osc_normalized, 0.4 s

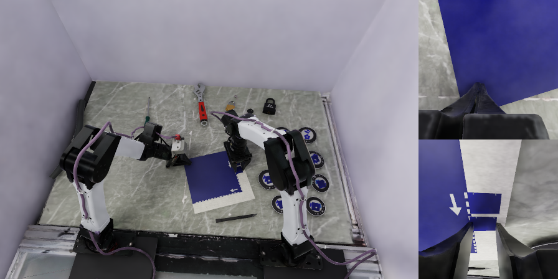R 313 -136 14, 0 -1 -100, 32 -95 1, 28. L 319 61 20, 2 -92 -40, -100 -2 0, 0. Camera -133 -42 920, 53 3 -85, 6 -100 1

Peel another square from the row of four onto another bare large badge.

[0.073, 0.036, 0.246, 0.086, -0.166, -0.007, 1.00, 0.000, 0.000, 0.000, 0.000, 0.000, 0.000, 1.00]
